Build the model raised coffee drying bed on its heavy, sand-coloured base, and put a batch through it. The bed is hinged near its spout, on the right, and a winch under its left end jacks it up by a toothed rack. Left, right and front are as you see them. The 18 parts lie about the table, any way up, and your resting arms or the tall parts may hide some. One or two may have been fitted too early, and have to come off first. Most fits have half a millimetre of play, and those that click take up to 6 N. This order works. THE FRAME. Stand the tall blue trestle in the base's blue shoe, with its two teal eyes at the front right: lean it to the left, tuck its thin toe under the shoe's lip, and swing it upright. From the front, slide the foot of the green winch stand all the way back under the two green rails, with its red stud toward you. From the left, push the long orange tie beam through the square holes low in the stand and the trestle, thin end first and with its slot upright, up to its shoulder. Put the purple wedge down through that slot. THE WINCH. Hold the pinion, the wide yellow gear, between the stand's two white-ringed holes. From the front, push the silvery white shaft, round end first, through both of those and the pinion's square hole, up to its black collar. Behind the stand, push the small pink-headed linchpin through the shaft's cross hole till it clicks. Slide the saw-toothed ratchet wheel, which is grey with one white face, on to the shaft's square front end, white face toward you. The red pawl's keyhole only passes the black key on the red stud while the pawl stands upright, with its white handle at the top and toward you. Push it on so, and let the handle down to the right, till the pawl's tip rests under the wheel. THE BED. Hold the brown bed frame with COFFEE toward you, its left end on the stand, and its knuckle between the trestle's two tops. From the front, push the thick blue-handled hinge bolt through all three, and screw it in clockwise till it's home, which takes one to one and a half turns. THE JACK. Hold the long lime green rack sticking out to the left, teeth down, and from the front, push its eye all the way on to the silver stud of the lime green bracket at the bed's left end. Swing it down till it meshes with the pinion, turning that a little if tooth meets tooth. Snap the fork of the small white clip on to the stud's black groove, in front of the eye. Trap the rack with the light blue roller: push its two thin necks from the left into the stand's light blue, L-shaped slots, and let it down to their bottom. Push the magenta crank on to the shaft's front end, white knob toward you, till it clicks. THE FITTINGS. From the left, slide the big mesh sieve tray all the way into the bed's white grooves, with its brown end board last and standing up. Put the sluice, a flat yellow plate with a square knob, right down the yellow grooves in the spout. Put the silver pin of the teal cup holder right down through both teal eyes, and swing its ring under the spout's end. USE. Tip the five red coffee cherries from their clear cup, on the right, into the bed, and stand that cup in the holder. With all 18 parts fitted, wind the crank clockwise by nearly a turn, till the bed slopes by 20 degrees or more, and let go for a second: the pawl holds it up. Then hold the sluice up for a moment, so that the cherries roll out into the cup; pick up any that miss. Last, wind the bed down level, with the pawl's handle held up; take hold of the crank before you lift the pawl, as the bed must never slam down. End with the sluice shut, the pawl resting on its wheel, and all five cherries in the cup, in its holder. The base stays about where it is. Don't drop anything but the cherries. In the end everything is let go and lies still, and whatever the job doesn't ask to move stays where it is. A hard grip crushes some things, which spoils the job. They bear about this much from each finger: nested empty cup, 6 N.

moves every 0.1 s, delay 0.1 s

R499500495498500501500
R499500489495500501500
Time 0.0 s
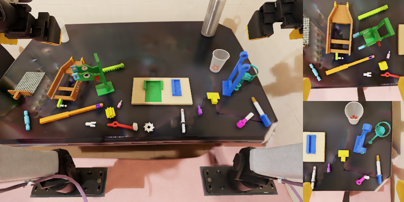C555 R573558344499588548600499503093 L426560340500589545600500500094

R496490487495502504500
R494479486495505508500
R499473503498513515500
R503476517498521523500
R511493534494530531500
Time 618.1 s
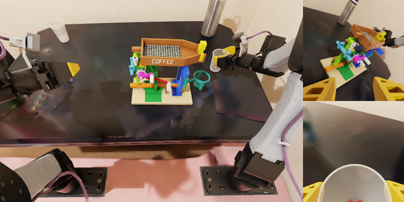C555 R571614396432527568571502570068 L446576335576516563560444442037

hold
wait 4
R500500500500500500495
R500500500500500500495
R500500500500500500495
hold
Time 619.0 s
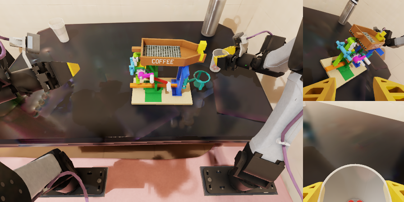C555 R571614396432527568571502570063 L446576335576516563560444442037

hold
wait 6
R500500500500500500506
R500500500500500500506
hold
hold
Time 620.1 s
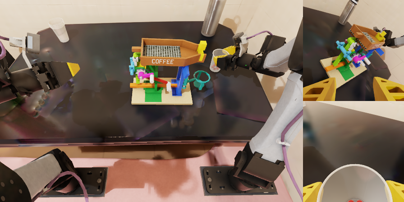C555 R571614396432527568571502570067 L446576335576516563560444442037

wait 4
R500500500500500500495
R500500500500500500495
R500500500500500500495
hold
hold
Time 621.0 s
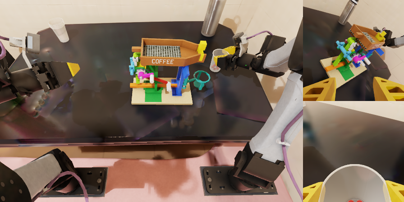C555 R571614396432527568571502570062 L446576335576516563560444442037

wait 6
R500499499499500500500
R499498498498500501500
R499491498
R499483498
R500477499500500500500
R501471502503500499500
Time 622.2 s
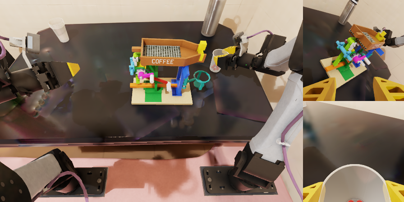C555 R571612395432528567571505570062 L446576335576516563560444442037

R501477502503500499500
R500486501
R499493499
R499495499
R500495499
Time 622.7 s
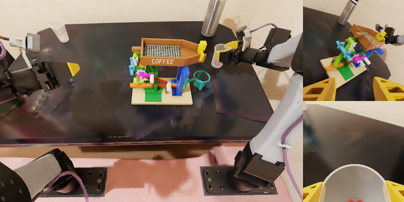C555 R571608396432527568571503570062 L446576335576516563560444442037

R500495499
R500495499
R499495500
R499497500
hold
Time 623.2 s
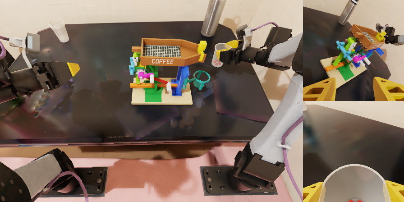C555 R571606396432527568571502570062 L446576335576516563560444442037

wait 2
R500501498498501501500
R499500497496501501500
R499490495495500502500
R499481494494500502500
R501467491498499501500
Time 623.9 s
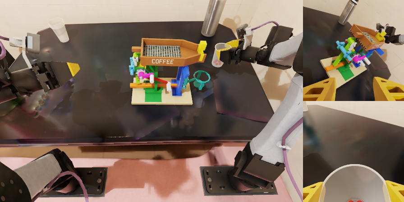C555 R571604395431528567571506570062 L446576335576516563560444442037

R503456487502499499500
R504465482500500497500
R508479480497503497500
R501488485493504493500
R492492491489505490500
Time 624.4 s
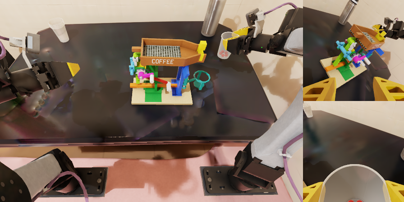C555 R571589389432529568571502570062 L446576335576516563560444442037

R479484497489505485500
R469474502491504481500
R462468499493503478500
R463468496493504477500
R468471488493505476500
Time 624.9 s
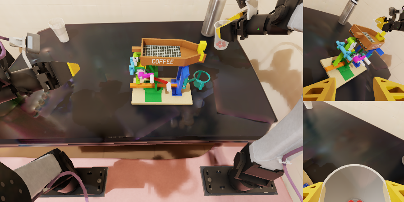C555 R556573388439544565570492571062 L446576335576516563560444442037

R471473484493505476500
R475474476494505475500
R478473472495506475500
R481472467498505476500
R484471465500505477500
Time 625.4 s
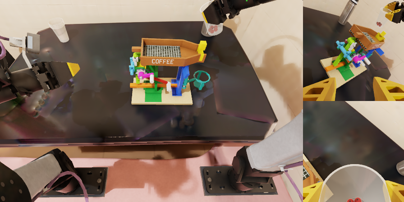C555 R539555379450558564564475572062 L446576335576516563560444442037

R489475467502505479500
R492479471503505481500
R494485481505505485500
R494488490507505489500
R494504500507506492500
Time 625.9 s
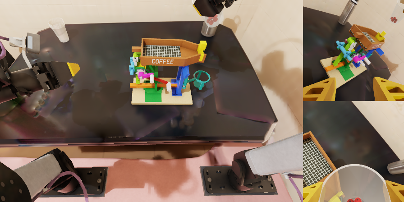C555 R530544365458561567557461572062 L446576335576516563560444442037

R492517507506507495500
R487533509502507496500
R482538511501506497500
R482530512501505498500
R486520511503505498500
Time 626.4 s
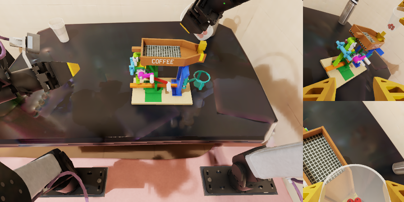C555 R522556361460566563553461575062 L446576335576516563560444442037

R495505513505505499500
R500501514505506499500
R503500514505506499500
R503500513505506499500
R503500513504506499500
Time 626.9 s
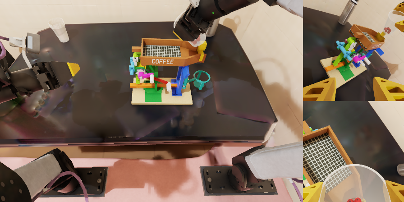C555 R520558361460566564553460575062 L446576335576516563560444442037

R503501512504505499500
R502501511503504500500
R501502508502503500500
R500501505
R500502503
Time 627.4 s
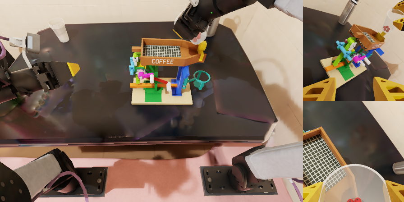C555 R521557364463563568556457570062 L446576335576516563560444442037

R499503502
R499503501
R499504500
R499504500
R499503500
R499503500
R499503500
hold
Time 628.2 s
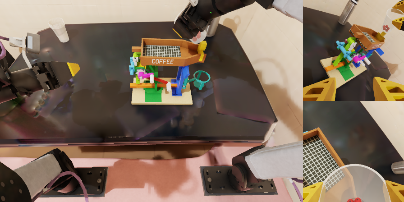C555 R520558364463563568557457570062 L446576335576516563560444442037

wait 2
R505504498499501495500
R510507498499503489500
R510508498499503483500
R509508498499502478500
R507504499499501475500
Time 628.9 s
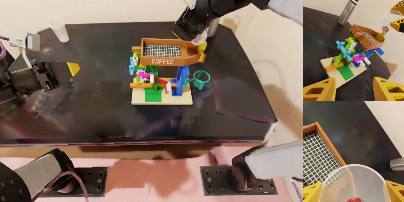C555 R520561364471568568553452570062 L446576335576516563560444442037

R507498499501501474500
R509497498501502473500
R511499497501502472500
R512501498500502471500
R512502498500502471500
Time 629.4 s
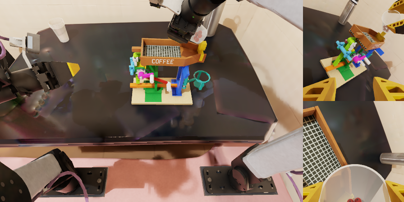C555 R518562364490572568537439570062 L446576335576516563560444442037

R509501499500502473500
R506500499500501475500
R506501499500501477500
R508502498500501479500
R510503497500501481500
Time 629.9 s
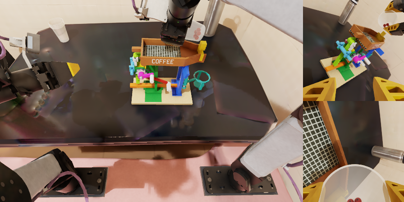C555 R515566365507573568521432570062 L446576335576516563560444442037

R509502498500501483500
R509500498500501484500
R508500499500501485500
R509499498499501486500
R509498498499501487500
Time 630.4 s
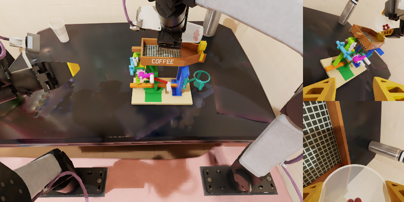C555 R515569365516571568512430570062 L446576335576516563560444442037

R510497498499501487500
R509496498500501487500
R509496497500501487500
R509496497500500487500
R510495498499500487500
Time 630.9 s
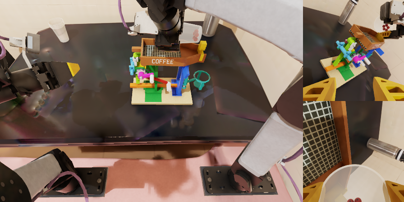C555 R514570365522570568507429570062 L446576335576516563560444442037

R510495498499501487500
R510495498499501486500
R510495497499501486500
R510494497499500486500
R510493497499501487500
